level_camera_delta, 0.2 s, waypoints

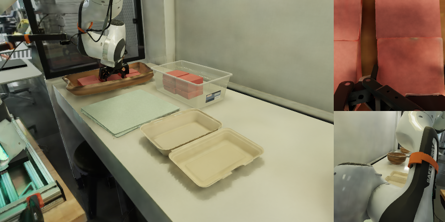R -297 384 1140, -24 88 40, 86 0 51, 88. Camera 409, -2 45 89, 100 5 0

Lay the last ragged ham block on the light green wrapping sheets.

R500500500500500500460
